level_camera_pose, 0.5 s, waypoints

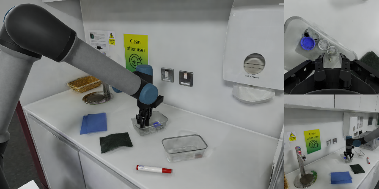R -4 532 808, -2 100 -4, -48 -5 -88, 39. Camera 573, -1 41 91, 100 3 0
R499633452498600496452495412039

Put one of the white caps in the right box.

R500637451498600496452495412039
